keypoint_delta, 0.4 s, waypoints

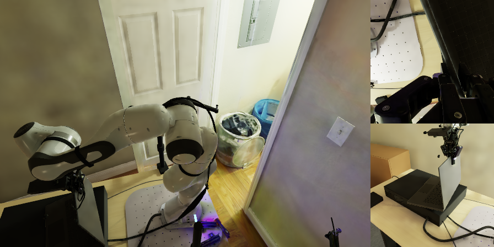R -441 783 488, 17 99 -1, -98 17 -6, 16. Camera 1000, 0 65 76, 100 0 0

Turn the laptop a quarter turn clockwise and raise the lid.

R497496511473506494503498499
